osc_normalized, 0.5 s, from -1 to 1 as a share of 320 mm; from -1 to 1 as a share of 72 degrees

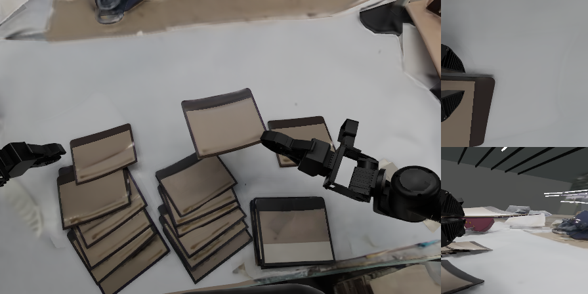R 437 -148 165, 58 81 -4, 1 -6 -100, 2. L 529 419 51, 50 -36 -79, 26 -80 53, 21. Camera 149 4 720, 45 -6 -89, -14 -99 0

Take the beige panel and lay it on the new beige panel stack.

[0.000, 0.000, 0.000, 0.000, 0.000, 0.000, 1.00, 0.010, -0.008, -0.019, 0.000, 0.000, 0.000, 0.53]
